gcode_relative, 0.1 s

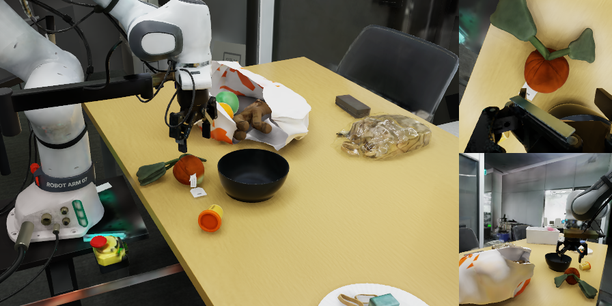R 293 -48 100, 0 -3 -100, 84 54 -2, 88. Camera -56 -1102 695, 34 81 -49, 92 -38 0

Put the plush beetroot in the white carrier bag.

G91 G1 X0.5 Y1.0 Z0.4 A0.0 B0.0 C0.0 S87.5
